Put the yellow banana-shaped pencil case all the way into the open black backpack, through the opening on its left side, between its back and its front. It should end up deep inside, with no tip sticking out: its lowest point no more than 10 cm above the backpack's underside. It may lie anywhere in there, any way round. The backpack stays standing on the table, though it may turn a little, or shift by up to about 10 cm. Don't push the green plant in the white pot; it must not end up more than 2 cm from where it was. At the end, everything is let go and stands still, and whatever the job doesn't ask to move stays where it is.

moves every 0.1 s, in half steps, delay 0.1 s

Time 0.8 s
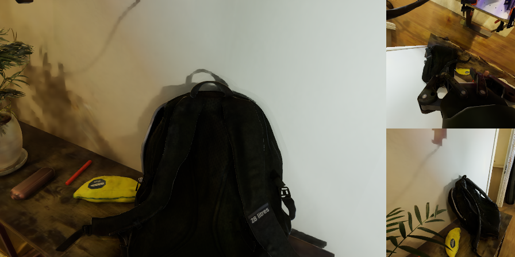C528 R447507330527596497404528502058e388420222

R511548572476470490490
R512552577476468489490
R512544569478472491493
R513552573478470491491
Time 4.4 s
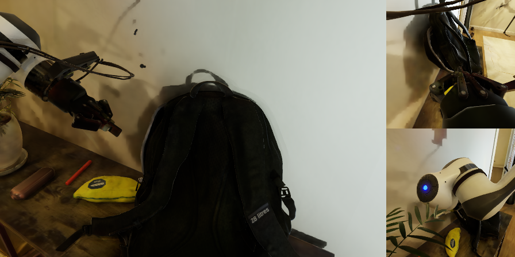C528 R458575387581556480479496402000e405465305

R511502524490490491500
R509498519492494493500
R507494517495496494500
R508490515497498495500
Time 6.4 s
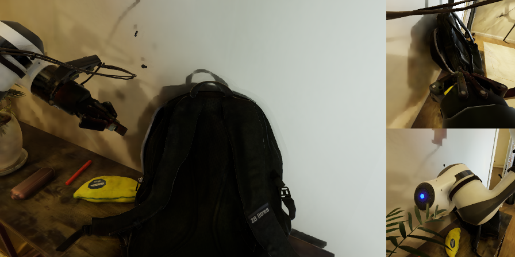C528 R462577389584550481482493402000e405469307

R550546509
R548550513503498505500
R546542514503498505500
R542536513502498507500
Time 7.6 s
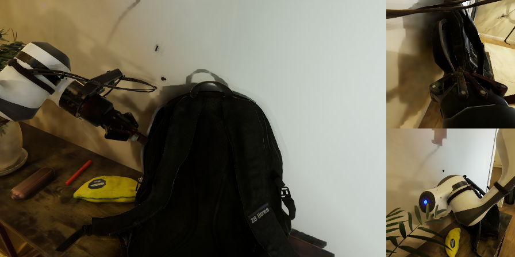C528 R472586395585550481482493402000e408481310

R514522517
R523518507
R530514499
R533514495503502505500
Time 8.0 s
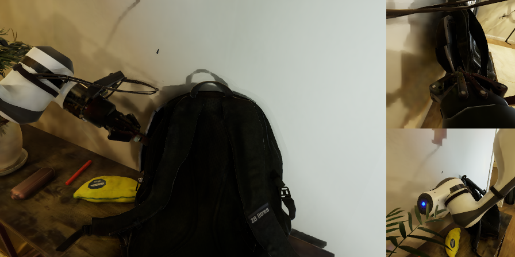C528 R474587396585549481482492402000e409484311

R528512492502500507514
R521512492502500507500
R515510484502500507522
R513508477501500504513
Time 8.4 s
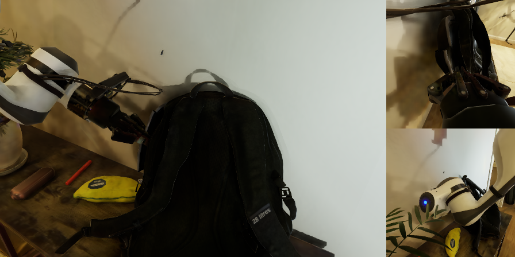C528 R476588396584550481482493402014e410485311

R511508472501500504532
R509506465501500504524
R508504461501502504540
R507502456503502505535
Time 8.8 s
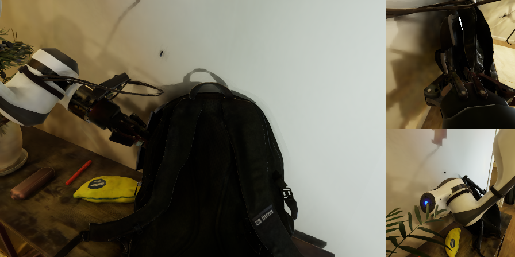C528 R476589395584550481483492402040e410484311

R508498454503502505540
R506496454505502504539
R505494456505502504530
R504492459505502504522
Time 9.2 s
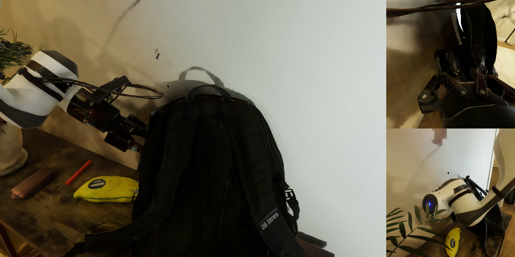C528 R476590392584550481483491402075e410483311

R504490466505502504513
R504488472507502504500
R506490475507502504500
R506492475508502502500
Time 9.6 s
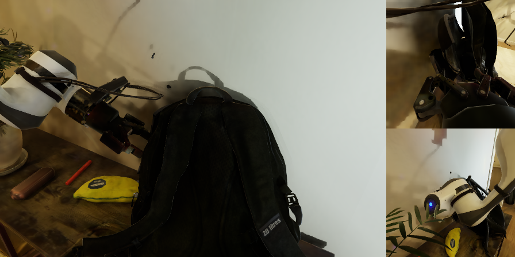C528 R476589391584550481483490402088e410481310

R507494477506502502500
R507494477505502504500
R506498479
R504504480
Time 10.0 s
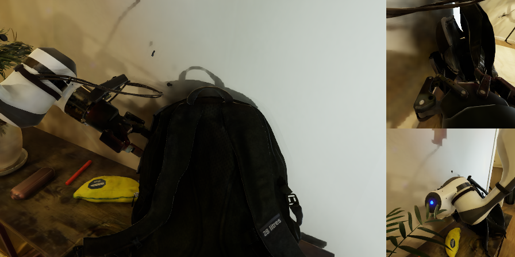C528 R477587390584551481482493402088e411479309

R499510483
R493516489
R489514496
R489510503
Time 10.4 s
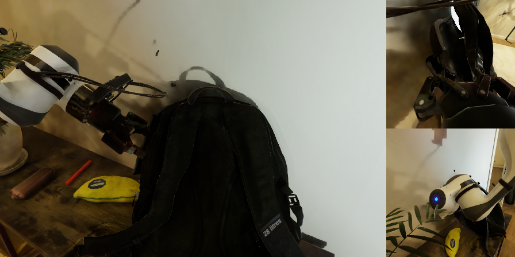C528 R478588387583552481482493402088e412476308

R489504507
R491500508
R493500508
R496500507
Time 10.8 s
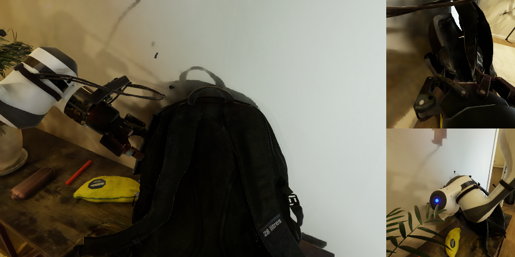C528 R477588387583552481483492402088e412476308

R500500506
R503500505
R503500503
R503500503
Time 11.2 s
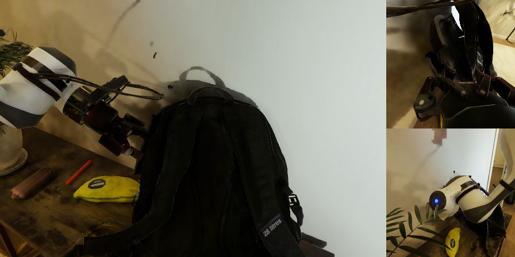C528 R477588388583552482483493402088e411476308

hold
hold
hold
hold
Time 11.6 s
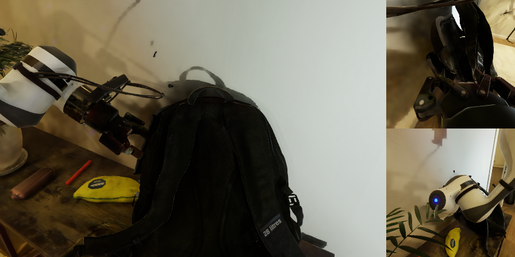C528 R477588388583552482483493402088e411476309

hold
hold
hold
hold
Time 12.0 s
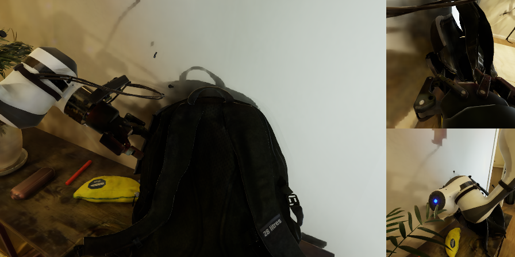C528 R477588388583552481482493402088e411477309

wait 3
R475484499
R450472499
R425466500
R408462499502498501500
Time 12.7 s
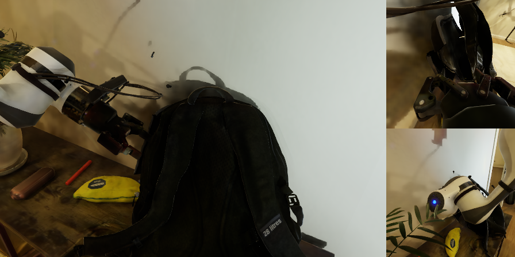C528 R473587389583552481482492402088e409477309

R403480497504496501500
R404498492504496501500
R428508482503496503500
R434522482503496503500
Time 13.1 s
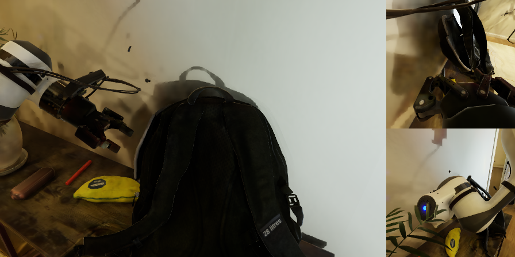C528 R458587392584552484486493401088e404475309

R436532484505496504500
R435540488505494504500
R426550494505492504500
R423556499505490504500
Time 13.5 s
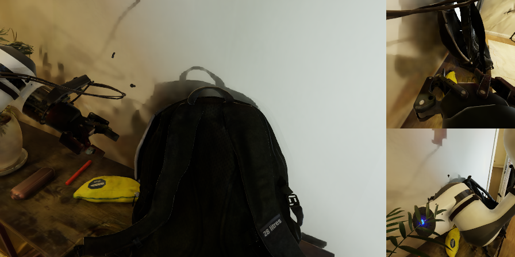C528 R449592391584553487488494401088e400477310

R426556502507490504500
R425558506507490504500
R428558511509488505500
R434554517509488505500
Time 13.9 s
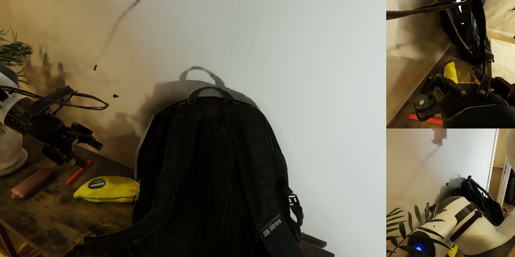C528 R437599391583555490492495400088e396480311

R453542517508490502500
R461536517508492502500
R467532519508494502500
R469530518507494504500
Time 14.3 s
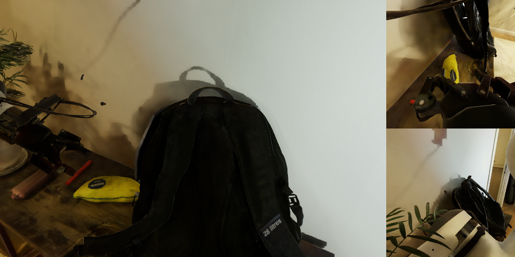C528 R430605391583555494495496400088e393483312

R471528518507494504500
R474526515508494502500
R479522514508494502500
R479520514508494502500
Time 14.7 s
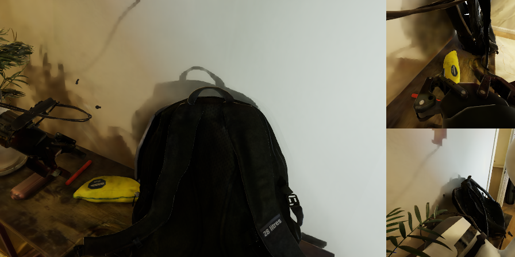C528 R426608392583556495496497400088e391486312

R481520515506494502500
R481518515505494504500
R483518514505494504500
R488514513506494502500
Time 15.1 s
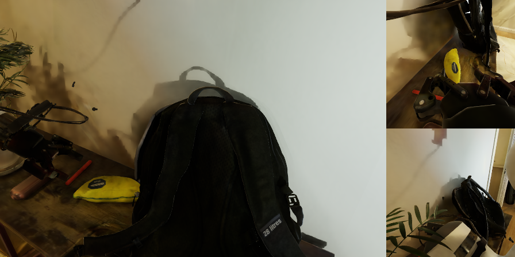C528 R424609393583556496497497400088e390487313

R492510512506496502500
R495508511506496502500
R497506510506496502500
R497506510506496502500
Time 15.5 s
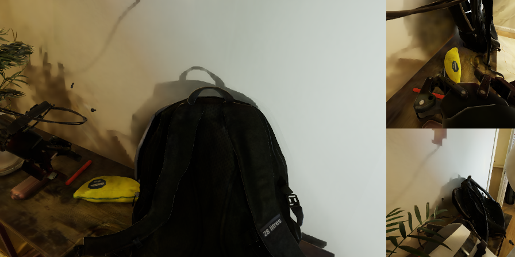C528 R423610393583556497498497400088e390488313

R497506510506496502500
R498506506
R499504502
hold
